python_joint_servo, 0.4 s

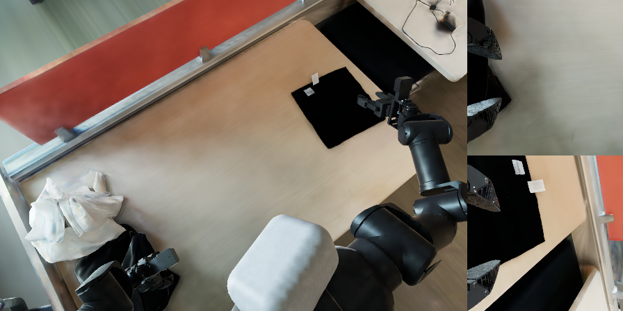R joints 20 -47 -38 -74 -45 30 15, 364 -781 119, 72 -34 -61, -43 -90 0, 71. L joints 59 118 21 -130 39 30 -22, 280 243 78, -3 -26 -97, -99 10 0, 56. Camera 160 47 1130, 29 -20 -94, -58 -81 0
right.servo_j([0.351, -0.827, -0.662, -1.288, -0.785, 0.532, 0.254])
right.gripper.move(0.071)
left.servo_j([1.025, 2.055, 0.368, -2.268, 0.675, 0.516, -0.386])
left.gripper.move(0.056)

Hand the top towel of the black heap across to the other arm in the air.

right.gripper.move(0.072)
left.servo_j([0.968, 2.000, 0.294, -2.228, 0.597, 0.458, -0.451])
